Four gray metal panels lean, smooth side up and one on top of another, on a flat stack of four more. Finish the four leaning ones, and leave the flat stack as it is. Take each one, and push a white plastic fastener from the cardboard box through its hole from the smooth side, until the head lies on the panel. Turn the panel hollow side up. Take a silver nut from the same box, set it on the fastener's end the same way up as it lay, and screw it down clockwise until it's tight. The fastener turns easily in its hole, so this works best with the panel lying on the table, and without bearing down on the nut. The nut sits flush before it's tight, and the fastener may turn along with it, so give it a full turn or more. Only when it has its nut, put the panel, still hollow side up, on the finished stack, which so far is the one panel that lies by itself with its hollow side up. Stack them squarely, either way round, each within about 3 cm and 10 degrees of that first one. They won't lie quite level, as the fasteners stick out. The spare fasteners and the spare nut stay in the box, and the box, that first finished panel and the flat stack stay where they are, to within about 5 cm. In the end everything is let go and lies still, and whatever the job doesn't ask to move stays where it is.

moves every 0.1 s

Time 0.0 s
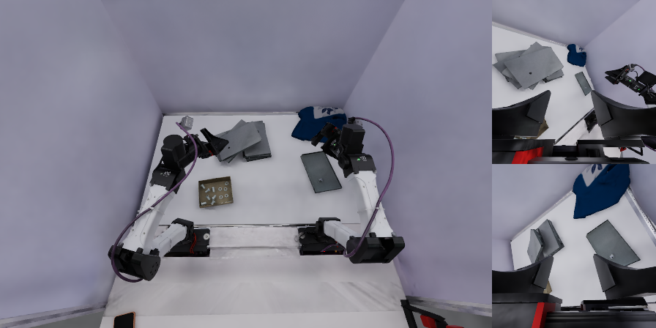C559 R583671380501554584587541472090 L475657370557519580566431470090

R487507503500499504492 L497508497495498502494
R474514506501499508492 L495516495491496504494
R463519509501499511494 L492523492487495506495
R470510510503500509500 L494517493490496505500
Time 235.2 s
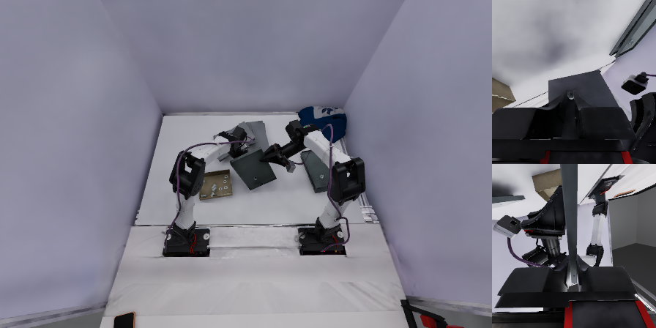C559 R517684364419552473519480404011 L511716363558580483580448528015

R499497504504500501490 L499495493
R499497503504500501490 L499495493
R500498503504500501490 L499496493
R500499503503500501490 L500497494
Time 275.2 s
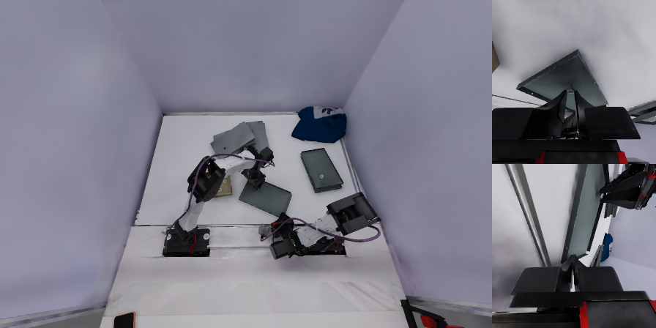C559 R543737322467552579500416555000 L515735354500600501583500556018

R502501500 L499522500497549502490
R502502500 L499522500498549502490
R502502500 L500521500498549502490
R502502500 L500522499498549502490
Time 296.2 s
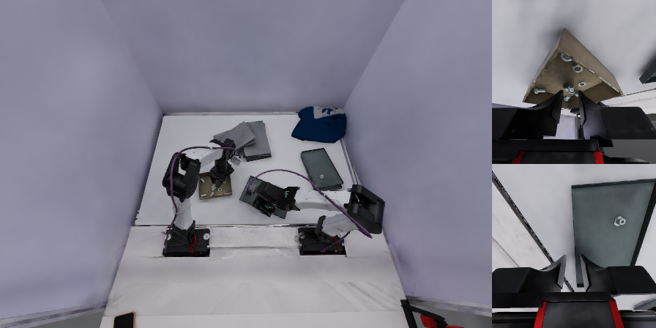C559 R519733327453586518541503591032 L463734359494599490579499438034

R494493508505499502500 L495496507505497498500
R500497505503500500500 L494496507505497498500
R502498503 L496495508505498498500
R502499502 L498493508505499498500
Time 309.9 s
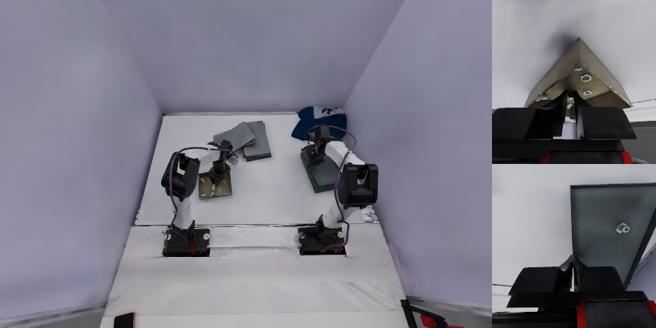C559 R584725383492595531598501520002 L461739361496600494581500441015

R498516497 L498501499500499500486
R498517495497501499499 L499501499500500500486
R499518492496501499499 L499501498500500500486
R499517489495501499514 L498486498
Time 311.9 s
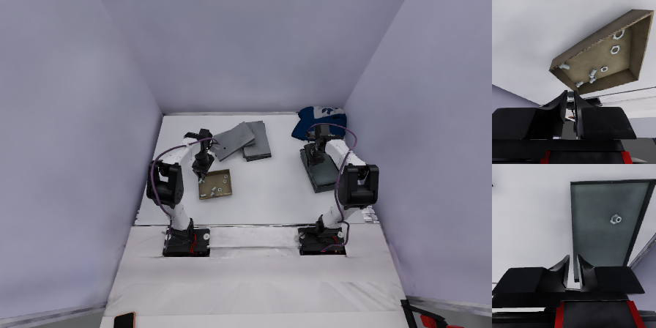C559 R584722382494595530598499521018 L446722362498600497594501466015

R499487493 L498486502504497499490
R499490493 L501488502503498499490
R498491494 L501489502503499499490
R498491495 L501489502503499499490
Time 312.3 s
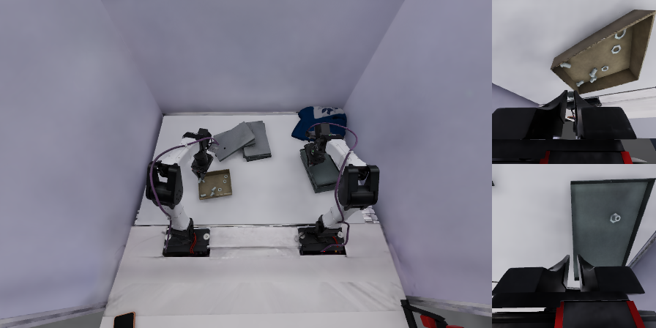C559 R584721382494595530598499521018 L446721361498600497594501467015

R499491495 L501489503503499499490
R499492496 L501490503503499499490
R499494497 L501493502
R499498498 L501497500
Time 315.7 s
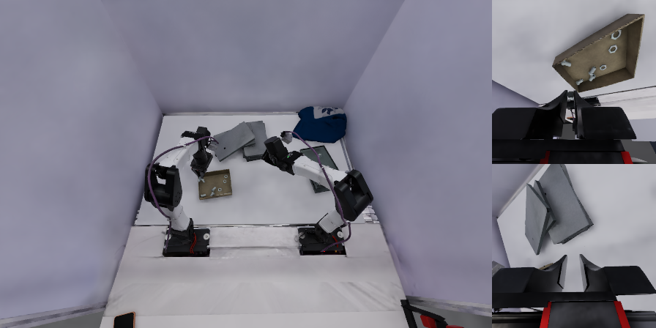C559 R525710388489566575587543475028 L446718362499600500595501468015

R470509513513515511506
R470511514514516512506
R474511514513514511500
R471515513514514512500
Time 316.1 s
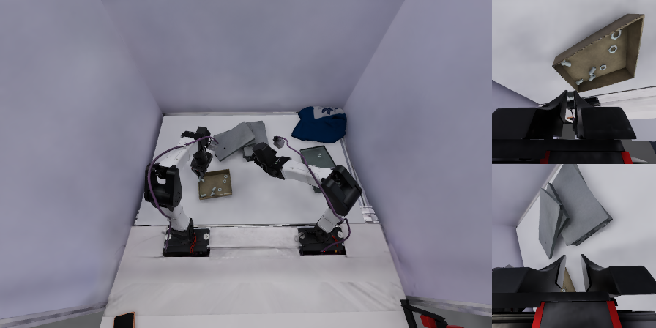C559 R514712390489557582579555472034 L446718362499600500595501468015

R471515513515514513500
R474514512514514513500
R472516511514513514500
R470514512515513515500
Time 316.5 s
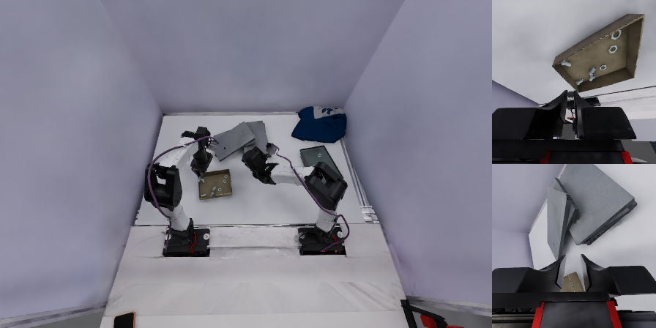C559 R503717391490547588569567472034 L446718362499600500595501468015

R473509512515512514500
R471507513515511514506
R472500514515511515506
R473495516515510515505
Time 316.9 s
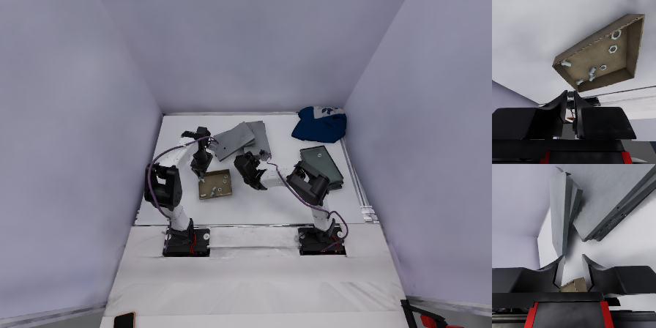C559 R493723393491538592560576475039 L446718362499600500595501468015

R481496513512509513500
R488499512509508509500
R493500513507507506500
R495501513506506504500
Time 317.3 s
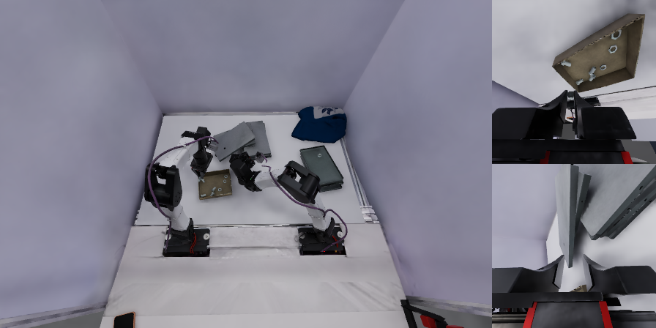C559 R488724396492531595552582477040 L446718362499600500595501468015

R497504511505505503500
R499506509504504502500
R500507509503504501500
R500507509503504501500
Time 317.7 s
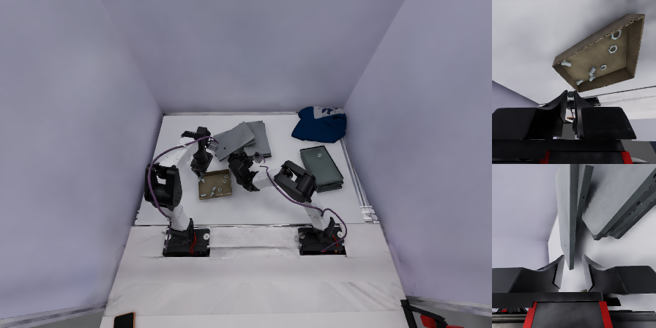C559 R486725398492529595550584478040 L446718362499600500595501468015

R500506509503504501500
R502505508503504501500
R504504506503504500500
R505503505503504500500
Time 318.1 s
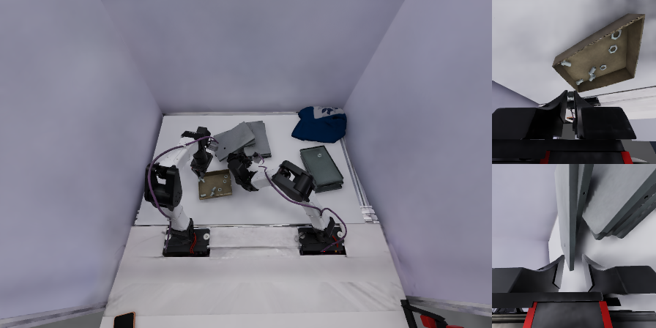C559 R484726398492529595549585479040 L446718362499600500595501468015

R506502505502504500500
R506503505502504500500
R506503505502504499500
R505503504502503499500
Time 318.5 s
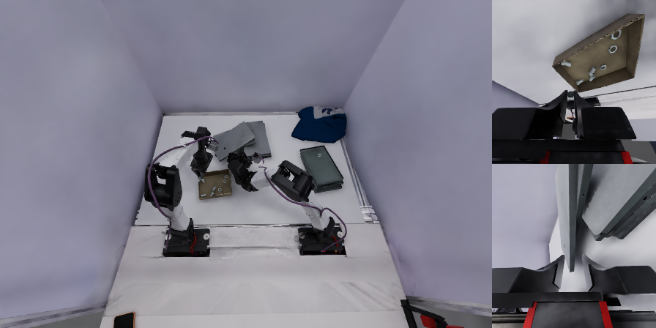C559 R485727399493527596548585479040 L446718362499600500595501468015

R504502503
R503500502
hold
hold
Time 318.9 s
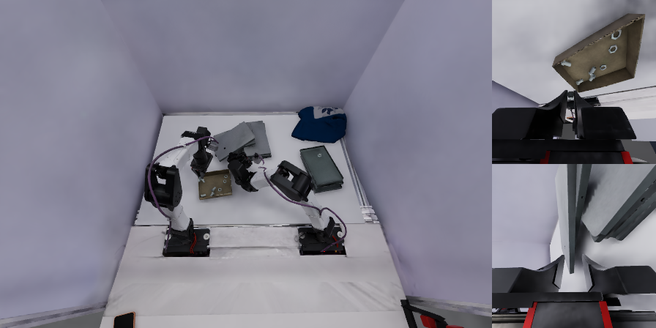C559 R485727399494526596547586480040 L446718362499600500595501468015

hold
R501502499
R501502499
hold
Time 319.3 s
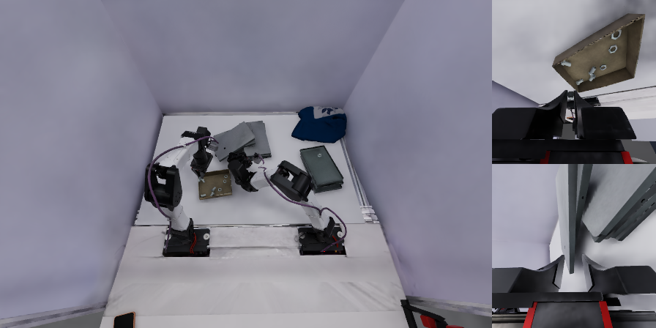C559 R485727399494526596548585480040 L446718362499600500595501468015

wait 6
R500502501
R499502502
R498502505500501500500
R497502507
R496502510500501501500
R496501513
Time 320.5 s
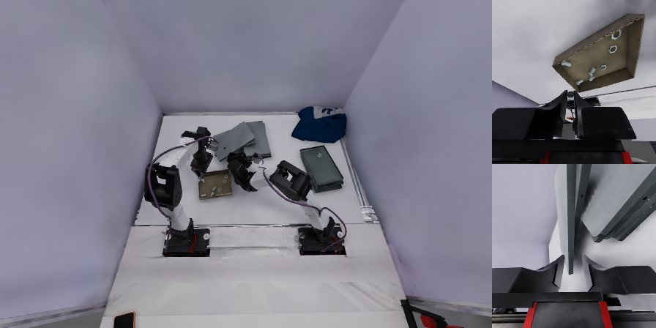C559 R485728400495526596548585480040 L446718362499600500595501468015

R495499516501502502500
R494499516501502502500
R494500512
R495500510501501502500
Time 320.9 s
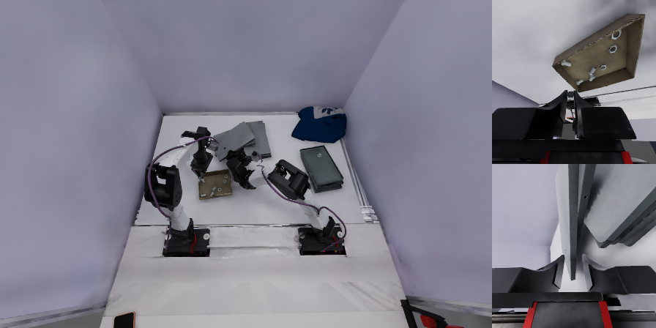C559 R484728404496525597547586480040 L446718362499600500595501468015

R496500511
R496500513
R495498514501502502500
R495498512
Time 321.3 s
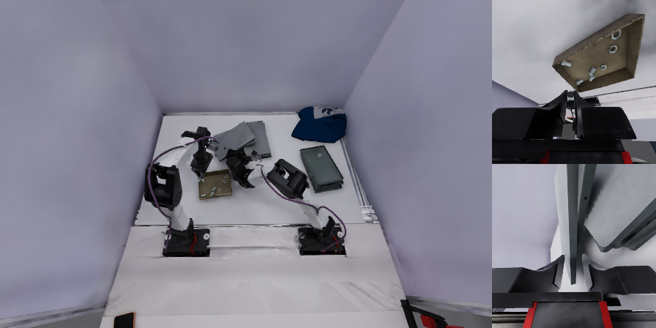C559 R483728406497524597546587480040 L446718362499600500595501468015

R495498508
R498499505
R499500504
R499500504
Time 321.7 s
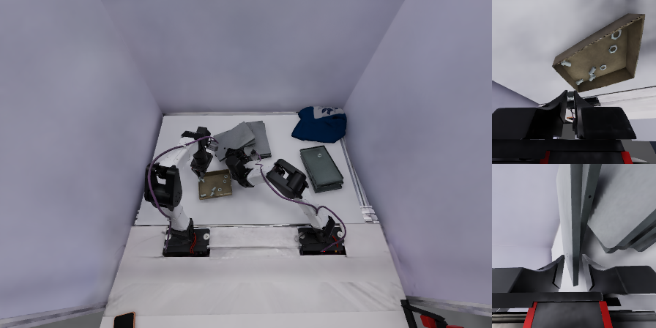C559 R482727407497524597545587480040 L446718362499600500595501468015

R499500503
R500501502
hold
hold
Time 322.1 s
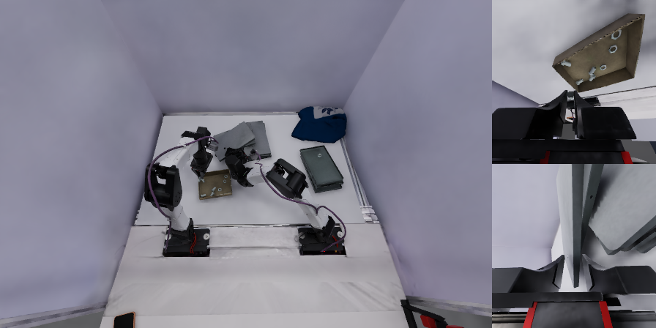C559 R482728408497524597545587480040 L446718362499600500595501468015

hold
hold
hold
hold
R499497500500500501490
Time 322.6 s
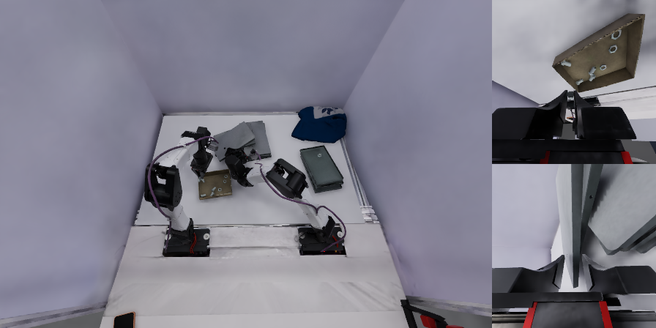C559 R482728408497524597545587480039 L446718362499600500595501468015

R499494500500500501490
R499494500500500501463
R499494499500500501469
R499493500501500502480
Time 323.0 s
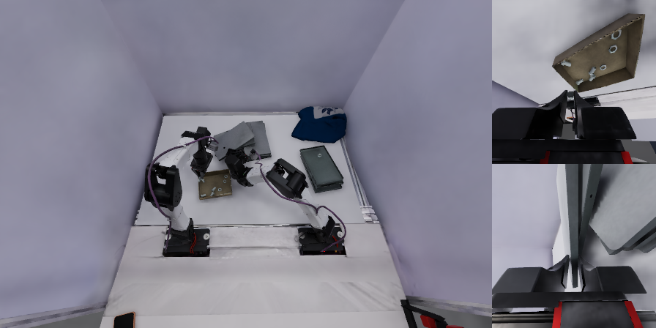C559 R482727408497524597543588479019 L446718362499600500595501468015

R500497499500499499481
R500497499500499498482
R500497498500499498482
R500497499
R500497499
R500497499
R500497499
R497486498
R493475497
R491465497
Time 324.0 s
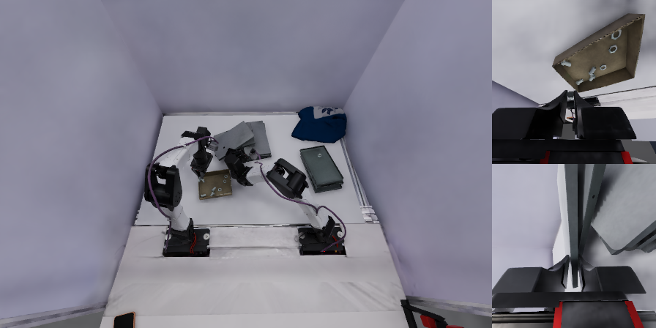C559 R481725408497524597544587479018 L446718362499600500595501468015

R490457498
R495455502499499499484
R500458504498499498487
R506456512497499500488
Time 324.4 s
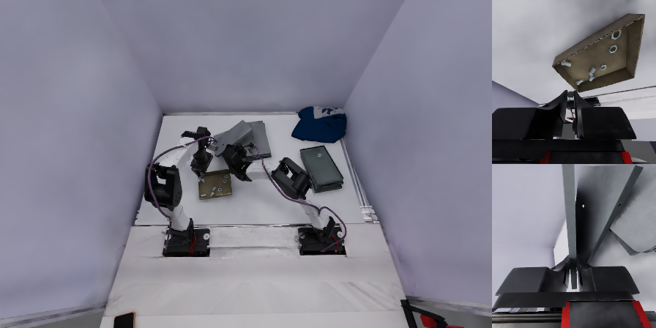C559 R480717409497527596549584478013 L446718362499600500595501468015

R510449518497498502487
R510452519499499505490
R518448522499499506490
R523444523499499507490
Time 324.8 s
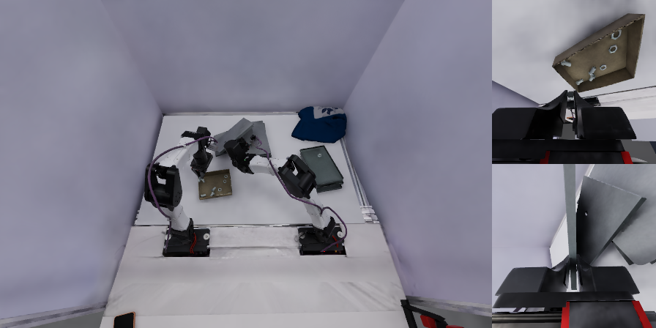C559 R484713413495535593554580473013 L446718362499600500595501468015

R519446519500500507490
R525441515499500507490
R529439509497500508490
R519444504499499509490
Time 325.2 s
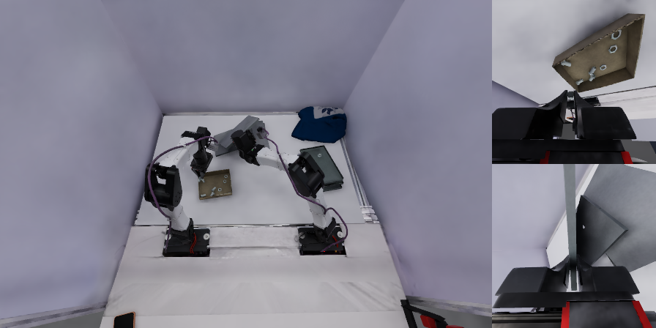C559 R493708416495544590557575466013 L446718362499600500595501468015

R521443495498499509490
R520444488498499510490
R514449485499498510490
R514450478498499511490
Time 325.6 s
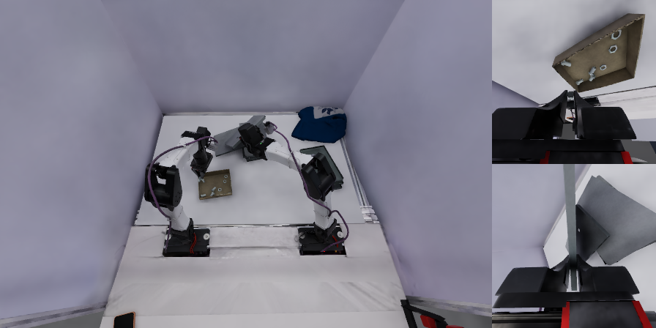C559 R501700412494552585560570461013 L446718362499600500595501468015

R515456472498500511490
R517464466495500510490
R512470475497501510490
R510470475497502511490 L509494499501497497490
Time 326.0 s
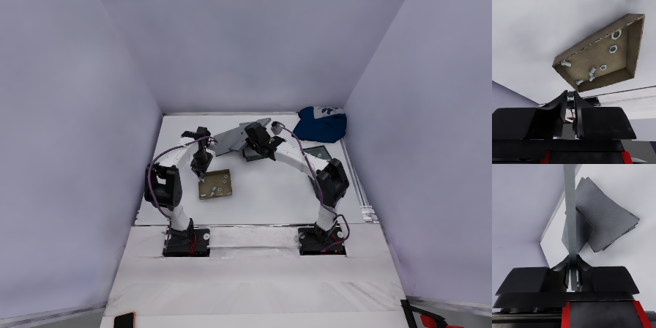C559 R507694402493559581562566457013 L446718362499600500595501468015

R510470473497503511490 L519487498503494494490
R514471466495503511490 L528481497504491491490
R510471472497503511490 L527480498505492491490
R510470472498503511490 L531474499507492490490
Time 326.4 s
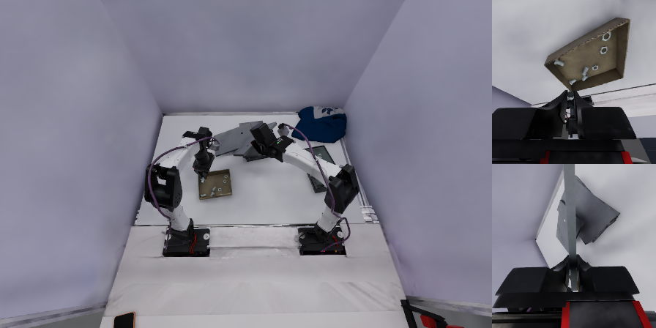C559 R514690393493565576561562452013 L451717360504600499597496474015

R509472470497503511490 L533470500508491488490
R512476464494503510490 L537467501509489487490
R507478470496503510490 L532470502509491489490
R507479469494503510490 L534468502509490488490
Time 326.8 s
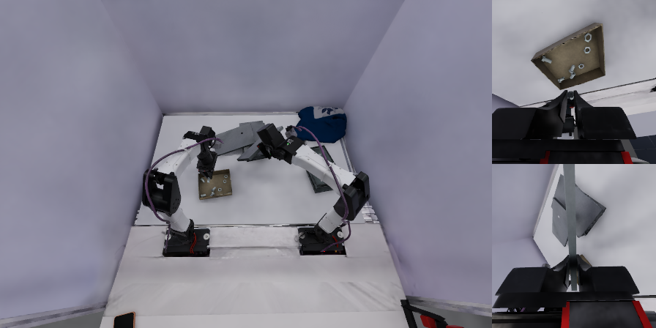C559 R520685384493571571561559447013 L458712359511599503598490482015

R507482467493503509490 L536466502509489487490
R509484463491503509490 L539464503510488486490
R511485460489504509490 L544460503511487484490
R512485458487504509490 L547458503512486483490
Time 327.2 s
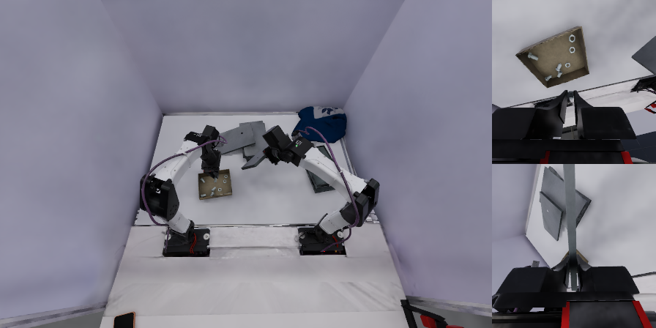C559 R526684372493579561561552440013 L467706357519598508598482492015

R509486465488505509490 L544461505512487483490
R507491466487505509490 L545460507512486483490
R506492467486506509490 L546459508512485482490
R504491472488507510490 L543460509512487483490
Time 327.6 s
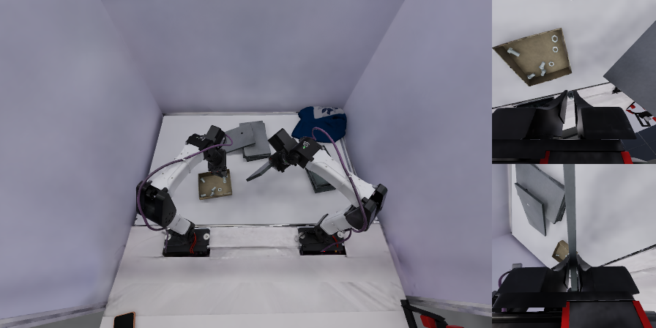C559 R531685361495588548560541432013 L477700355527595516596473502015

R505494473486508510490 L546457508513487481490
R505497473484509509490 L547455508514486481490
R504499477485509509490 L544456508513487482490
R500497486490508508490 L545455509514486481490
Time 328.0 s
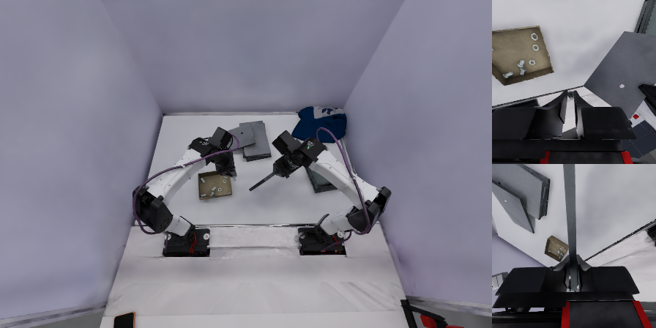C559 R535687352495594533558530424013 L489694353535591524592462510015

R496494494496507508490 L542455511514485482490
R493492500499506507490 L541455511514485482490
R493492503501506507490 L531460512512488485490
R493493504501506506490 L527461513512489486490
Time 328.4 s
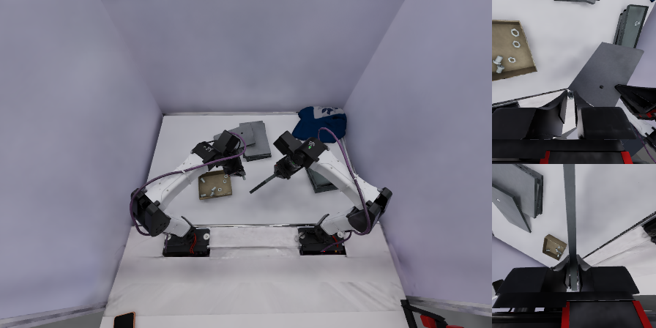C559 R535687350494595530557528422013 L497689352540586531587453517015

R493493504501506506490 L524462514512490487490
R493493505502505506490 L524462512512492487490
R494493505502504505490 L523462510512493487490
R495494505502502504490 L520462511512493488490
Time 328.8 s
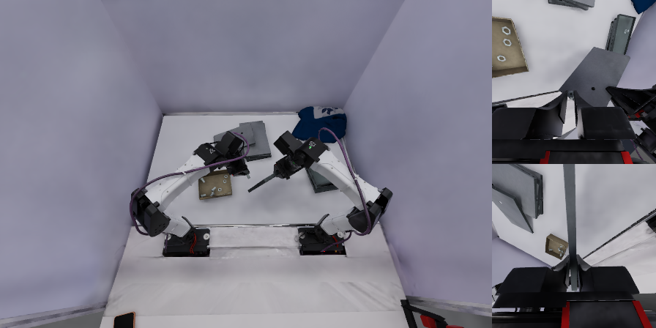C559 R535686350492595530552529420013 L502687353541584536584450522015

R496495505502501503490 L519463511512494488490
R496496504 L518463510512495488490
R497498503 L518464510512495488490
R498499502 L518464509512495489490
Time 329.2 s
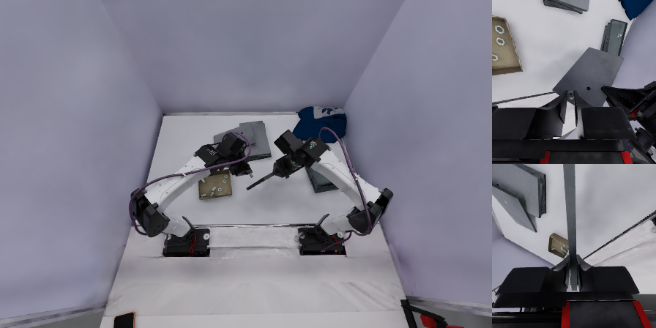C559 R534685351490595531551532420013 L504685353542582539581447524015

L516466509511496490490
L513467510510497490490
L510468511510497491490
L510469510510498491490
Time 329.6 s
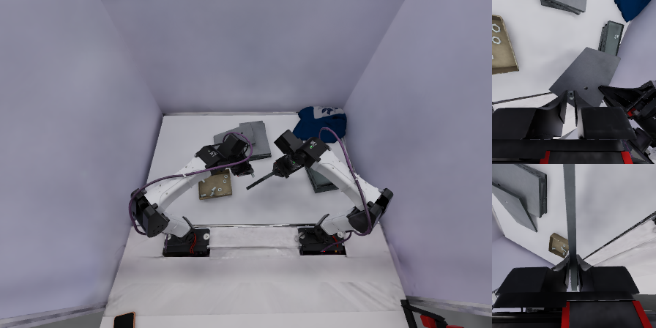C559 R534685351490594532550532420013 L506685353543581541580446524015

L509470510510498491490
L509470510510499491490
L509472508509499492490
L507479505506500494490
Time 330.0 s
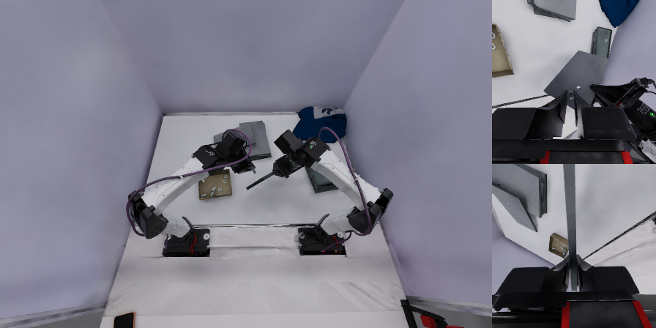C559 R534685351490594532550532420013 L507678355547575547576439521015

L504490503503500497490
hold
L500505500
L499505499
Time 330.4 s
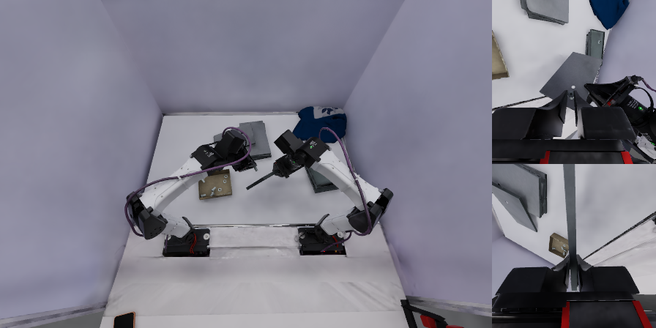C559 R534685351490594532551532420013 L508676355549573549575437520015

L499505499
L499505499
L499505499
L499505499
L499505499
L499505499
L499505499
L499505499
L499505499
L499504499
L499504499
L499504499
L499504499
L500503499
L500502500
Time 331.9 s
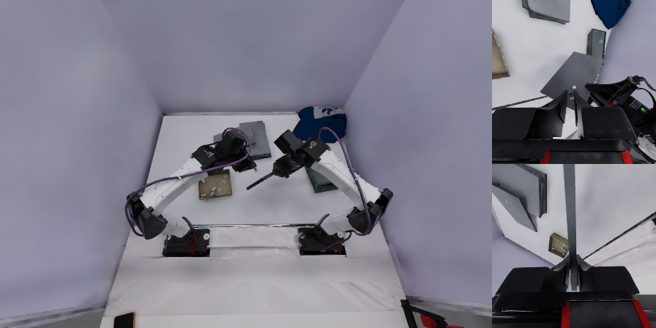C559 R534685351490594532551532420013 L508677355548573548575437520015

hold
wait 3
L505505504499501500490
L510511508498501499490
R500499501 L515516511496502498490
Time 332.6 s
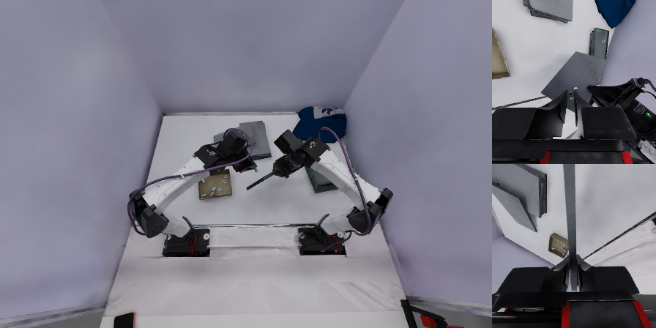C559 R534685351490594531551532420013 L509680356547575546577439521015

R499499502 L517516514497502497490
R498499503 L519513515498502495490
R499499503 L518509516499502494490
R499499502 L515504515500501494490
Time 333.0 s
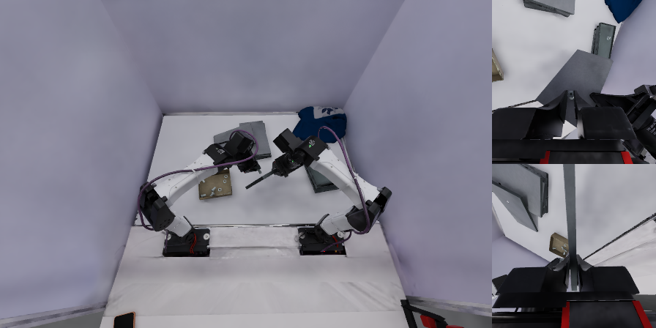C559 R533685352490594532551532420013 L514687358548578541577441523015

R500499502 L513502514500501494490
R500499502 L511500512500501494490
L510499511500501494490
R501500501 L509499510501501495490
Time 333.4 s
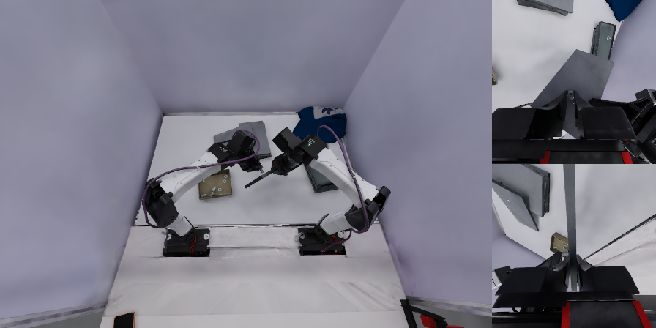C559 R532684353490594532551533420013 L516689360550578539576440523015

R501500502 L507496508501501495490
R500499503 L505494506502501496490
R500499504 L502491504502500496490
R500500503 L501490503502500497490
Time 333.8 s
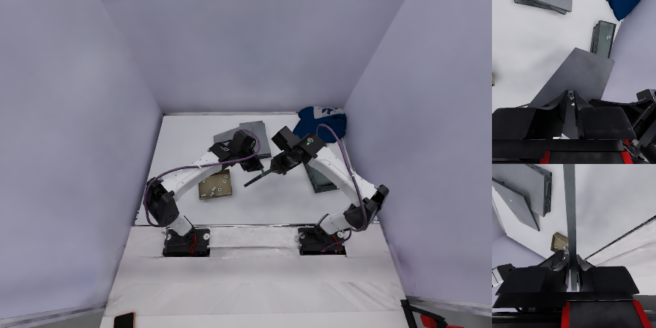C559 R531684354490594532551533421013 L517689360551578538576439523015

R501500502 L501490503502500497490
R502500501 L501490503502500497490
R502500501 L501490503502500496490
R502500500 L501490503502500496490
